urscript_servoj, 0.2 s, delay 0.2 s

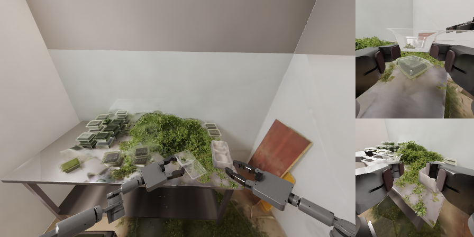R joints 82 -54 77 88 -52 27 -104, 570 -348 175, 77 60 -23, 61 -79 0, 74. L joints -100 -80 140 -65 20 -28 -32, 655 -38 110, 53 -84 -5, -85 -53 -1, 72. Torso joints 352. Base. Camera 50 1 816, 87 -1 -49, 0 -100 2
servoj([1.4268, -0.9478, 1.3437, 1.5385, -0.9030, 0.4781, -1.8185]) # right
rq_move(68) # right
servoj([-1.7421, -1.3916, 2.4475, -1.1279, 0.3428, -0.4823, -0.5634]) # left
rq_move(75) # left
set_torso([0.352])
set_base([0.000, 0.000, 0.0000])

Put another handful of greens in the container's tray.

servoj([1.2407, -1.2780, 1.5038, 1.5622, -0.9497, 0.3332, -2.0609]) # right
rq_move(21) # right
rq_move(117) # left
set_base([0.000, 0.000, -0.0029])
